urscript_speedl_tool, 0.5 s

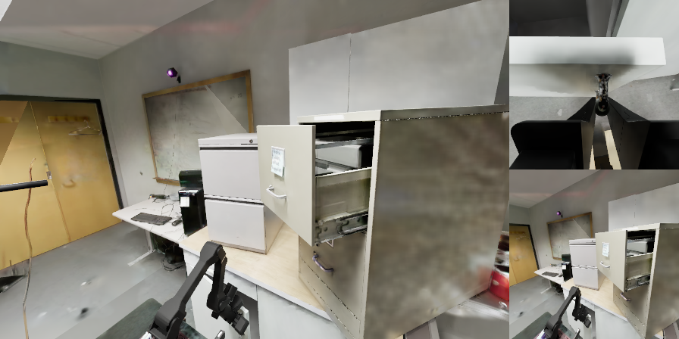R -137 972 829, 34 87 36, 73 0 -68, 9. Camera 759, -1 23 97, 100 5 0

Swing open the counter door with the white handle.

speedl(in_tool([-0.190, -0.033, -0.102, -0.13, -0.62, 0.38]), a=5)
rq_move(255)
